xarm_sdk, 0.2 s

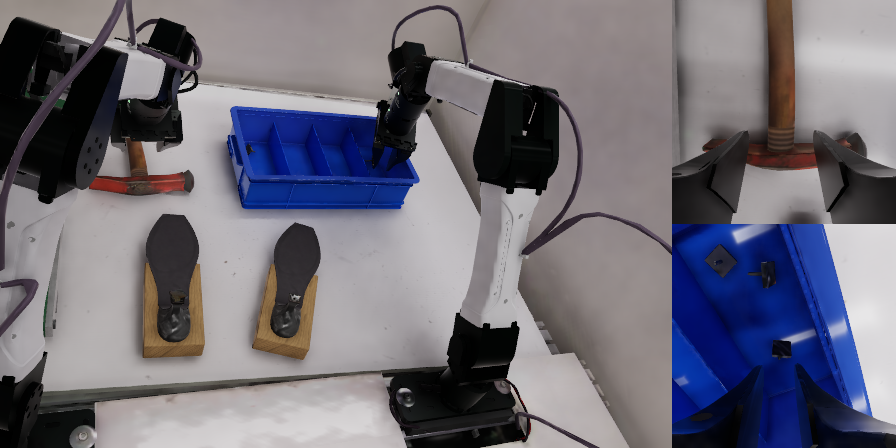R 473 -320 65, 31 -16 -94, -32 -95 6, 25. L 466 141 79, 60 6 -80, 10 -100 -1, 51. Camera -267 192 715, 61 -39 -69, -25 -92 30
right.set_servo_cartesian([473.1, -320.4, 64.7, 176.4, -20.3, -17.5])
right.set_gripper_position(244)
left.set_servo_cartesian([465.6, 141.2, 79.4, -179.6, -37.3, 5.3])
left.set_gripper_position(501)

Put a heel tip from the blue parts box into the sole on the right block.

right.set_servo_cartesian([472.0, -319.9, 58.2, 176.2, -19.8, -17.3])
right.set_gripper_position(241)
left.set_servo_cartesian([465.6, 141.4, 79.4, -179.6, -37.2, 5.2])
left.set_gripper_position(507)
